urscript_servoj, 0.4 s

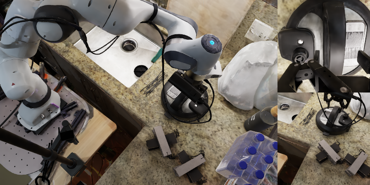R joints -27 36 -34 -90 23 117 -60, 556 400 259, -2 -1 -100, -99 12 2, 66. Camera 627 -63 1157, -24 33 -91, 81 59 0
servoj([-0.4724, 0.6221, -0.5981, -1.5733, 0.4070, 2.0457, -1.0494])
rq_move(42)

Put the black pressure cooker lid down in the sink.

servoj([-0.4756, 0.6549, -0.5840, -1.6102, 0.4328, 2.1300, -1.0677])
rq_move(43)
